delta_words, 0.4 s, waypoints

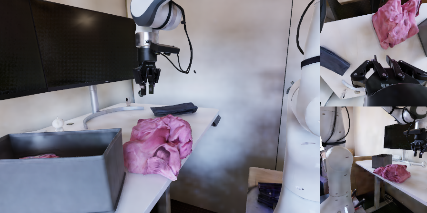R -55 112 749, -5 100 -3, -61 -6 -79, 40. Camera 291, -1 23 97, 100 4 0

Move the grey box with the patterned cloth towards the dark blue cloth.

R left 96 up 4 near 157 tipaway 1 ccw 21 tipright 1 open 5
